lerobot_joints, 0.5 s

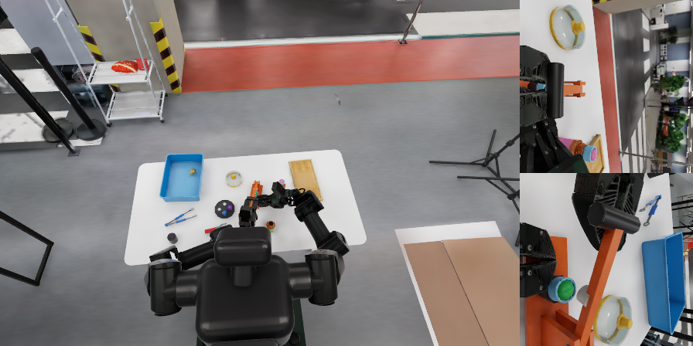R joints -30 -24 33 -63 -7 3 56, 520 -57 21, 22 82 -53, 97 -26 0, 0. L joints -29 25 -74 -98 44 2 54, 501 -39 95, 93 -21 -30, -22 -98 1, 4. Camera -188 -29 1405, 54 -4 -84, -6 -100 1
{"right_j1.pos": -30.0, "right_j2.pos": -23.8, "right_j3.pos": 33.3, "right_j4.pos": -63.3, "right_j5.pos": -6.8, "right_j6.pos": 3.0, "right_j7.pos": 56.1, "right_grip.pos": 0, "left_j1.pos": -28.9, "left_j2.pos": 25.2, "left_j3.pos": -73.6, "left_j4.pos": -97.7, "left_j5.pos": 43.7, "left_j6.pos": 2.0, "left_j7.pos": 54.5, "left_grip.pos": 4}

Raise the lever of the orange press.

{"right_j1.pos": -29.0, "right_j2.pos": -24.1, "right_j3.pos": 34.2, "right_j4.pos": -62.7, "right_j5.pos": -6.1, "right_j6.pos": 4.1, "right_j7.pos": 56.1, "right_grip.pos": 0, "left_j1.pos": -34.5, "left_j2.pos": 25.0, "left_j3.pos": -65.8, "left_j4.pos": -107.7, "left_j5.pos": 58.3, "left_j6.pos": 20.6, "left_j7.pos": 59.5, "left_grip.pos": 4}
